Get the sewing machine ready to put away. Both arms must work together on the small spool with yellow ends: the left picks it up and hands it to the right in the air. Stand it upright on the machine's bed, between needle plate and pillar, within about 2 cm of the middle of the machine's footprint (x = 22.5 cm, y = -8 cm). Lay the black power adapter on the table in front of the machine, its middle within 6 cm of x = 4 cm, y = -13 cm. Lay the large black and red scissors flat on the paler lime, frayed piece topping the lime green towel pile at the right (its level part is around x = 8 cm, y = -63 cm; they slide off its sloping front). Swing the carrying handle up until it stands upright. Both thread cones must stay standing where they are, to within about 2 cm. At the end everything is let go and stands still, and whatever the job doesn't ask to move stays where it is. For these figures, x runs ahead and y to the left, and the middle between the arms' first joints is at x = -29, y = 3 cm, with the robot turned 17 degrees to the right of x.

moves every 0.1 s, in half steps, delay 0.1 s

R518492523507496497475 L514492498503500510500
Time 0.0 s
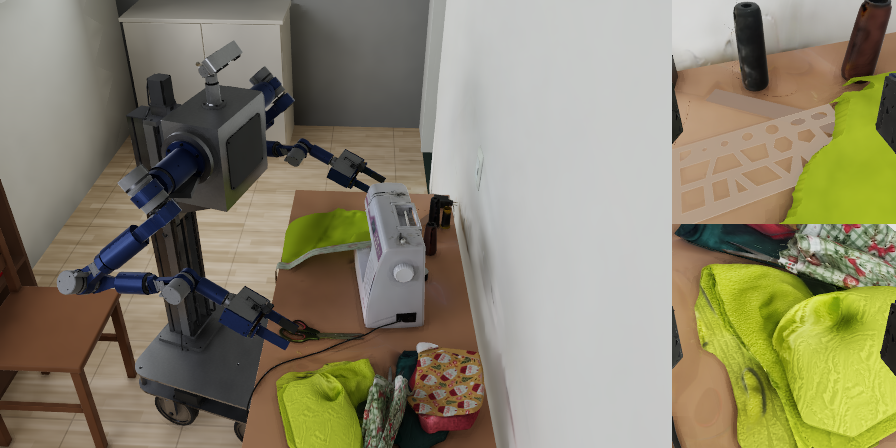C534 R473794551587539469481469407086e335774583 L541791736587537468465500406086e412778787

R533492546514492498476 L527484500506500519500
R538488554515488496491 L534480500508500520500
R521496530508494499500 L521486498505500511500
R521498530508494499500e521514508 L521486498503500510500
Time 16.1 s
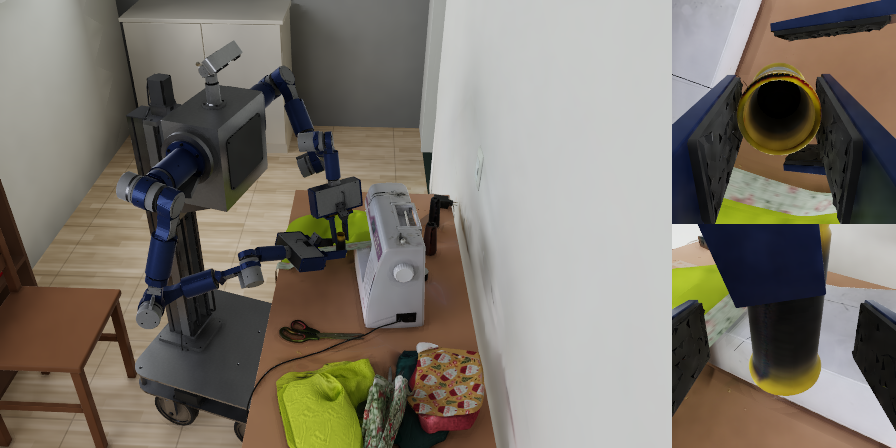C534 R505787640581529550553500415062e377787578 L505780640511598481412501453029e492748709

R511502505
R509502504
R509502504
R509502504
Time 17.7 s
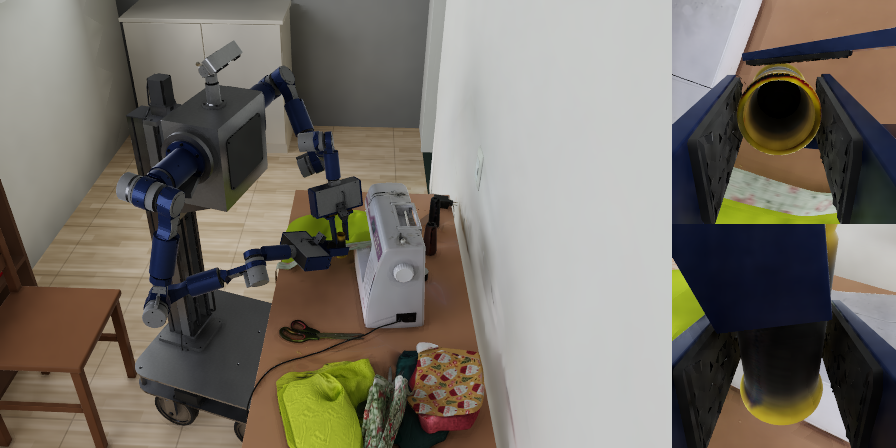C534 R508787641581529550553499415034e380787580 L505780640511598481411501454034e492748709

L500500500500502500517
L500500500500500500507
hold
hold
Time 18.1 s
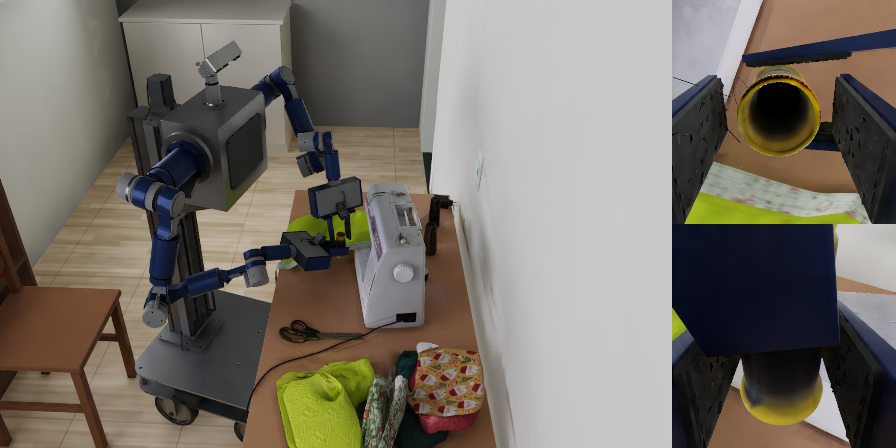C534 R508787641581529550553499415034e380787580 L505779639511598481411501454045e492747709

hold
L495472507
L492444514
L493442513
R526514501500512500490 L494470535
R552530503500524500490 L495490558
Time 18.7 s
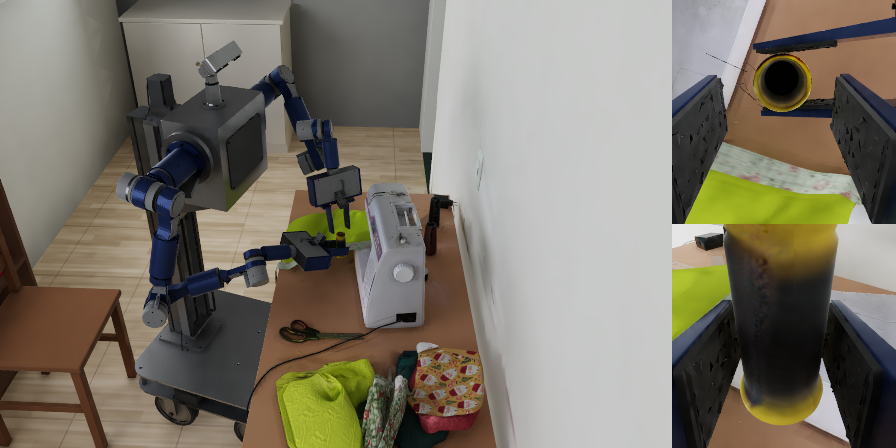C534 R512789641585529545547498412034e381787586 L504769645511597480411501454045e492746709

R554526507503524500490 L495496558e491532516
R551522505500520500490 L496502561e490534517
R554518504500520500490 L495506565
R558518505503522500490 L496508571
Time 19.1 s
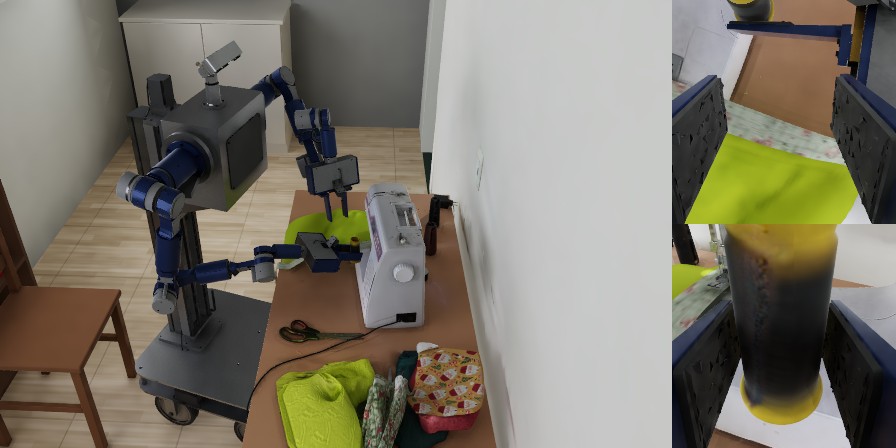C534 R522794642590529533535499406034e383787600 L503769657511597480411501454045e492751712

R534510504502512501490 L498506540
R535506503500512500490 L498506540
R550510502500516500490 L496506561
R554508504500516500490 L495508565
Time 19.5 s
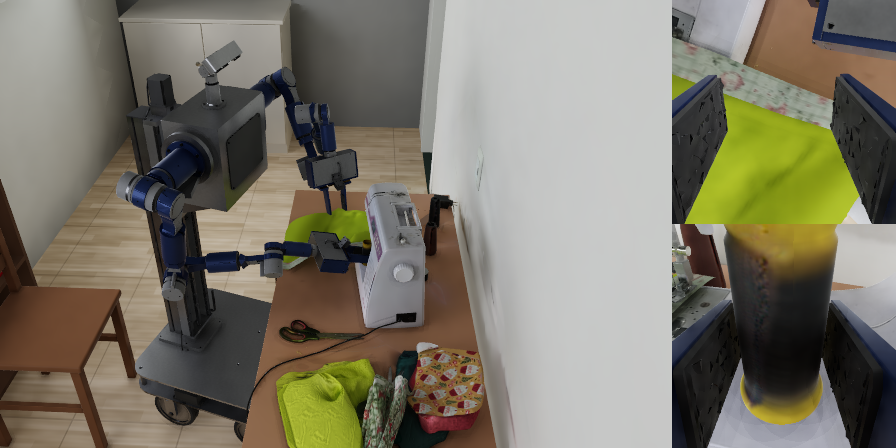C534 R531797643593529523524500403034e388785613 L502770669511597481411501454045e492756717

R535504503500512500490 L497506542e516512529
R529502501501510498490 L498504533e521506530
R529504501500508500490 L502504536
R528504503500508500490 L499504532
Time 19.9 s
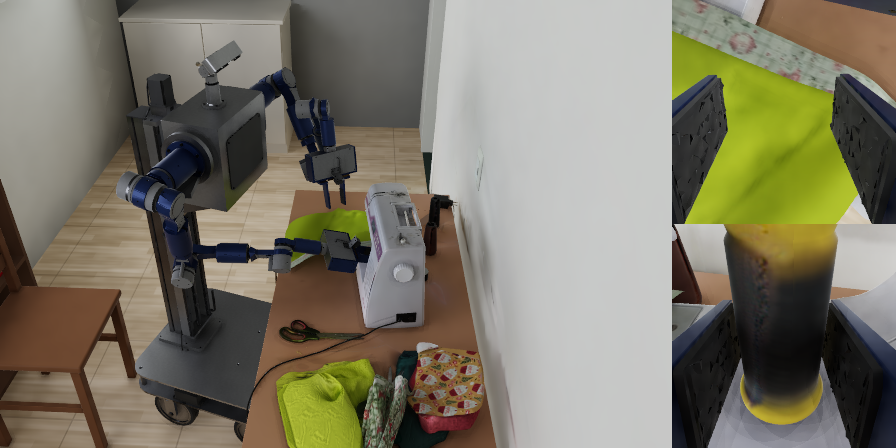C534 R538799643594530515516500401034e393781622 L502771677511597480411501454045e494759722

R523500502501508498490 L499502526
R516500502 L498502520e522498528
R514500500500504500490 L498502516e530494534
R513500499 L502502514
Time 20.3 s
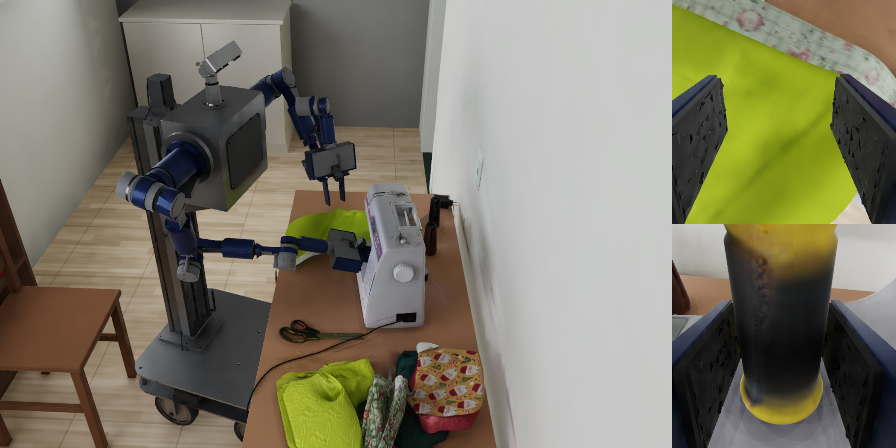C534 R542798643595529511512500401034e396779626 L501772682510598481411500454045e496759726

R510500500500504500490 L499502512
R510500500 L499500512
R509502501 L500500510e526490529
R507502500500502500490 L500502510e534486534
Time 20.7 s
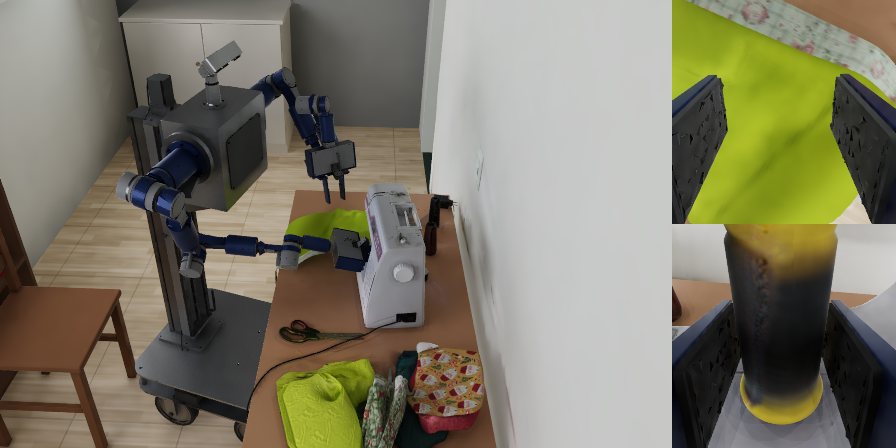C534 R544799644595529510510500401034e398777628 L501772684510598481411500453045e499759729

R507500500 L501500508
hold
Le507496507
Le507498507
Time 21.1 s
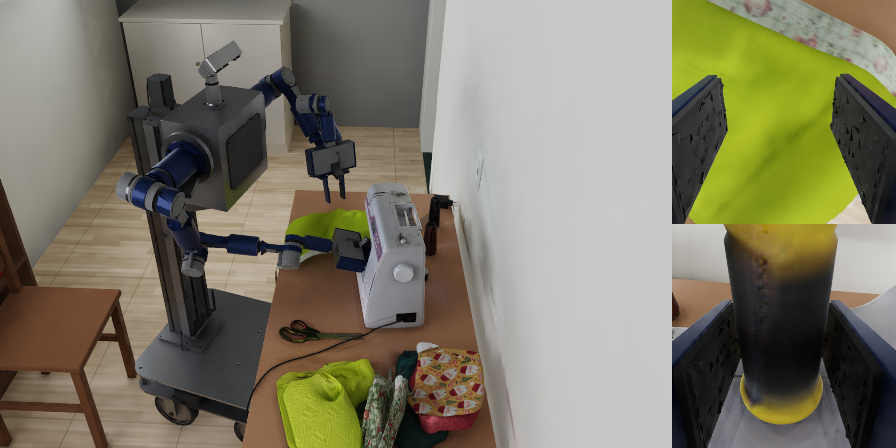C534 R545799644595529509509500400034e399777629 L501772685510598481411500454045e502758733

hold
hold
R498504499
R498508499
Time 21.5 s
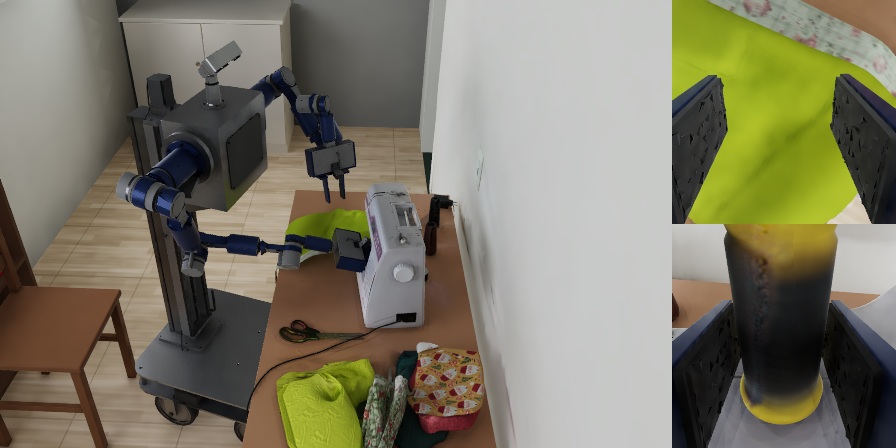C534 R545799643595529509509500400034e399777629 L501772685510598481411500454045e503757733

R500510500
R500506500
R500506500
R500508500
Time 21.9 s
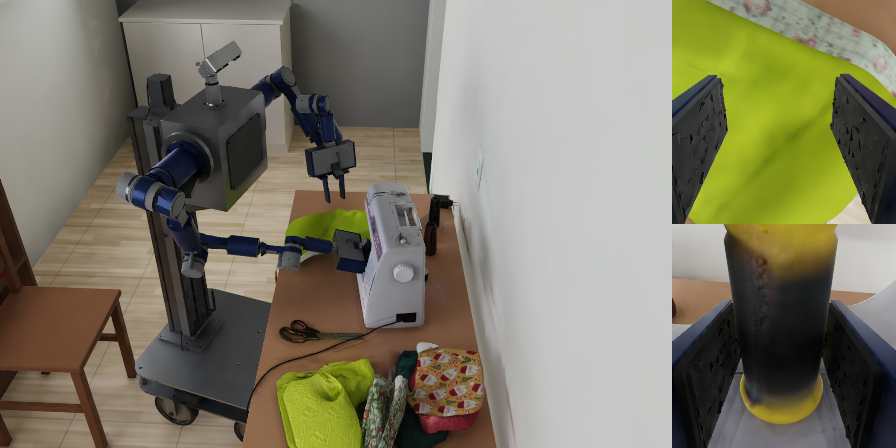C534 R545800643596528508509499400034e399777628 L501772685510598481411500454045e503757733

R500512500
R500500500
R500500500
R500506500
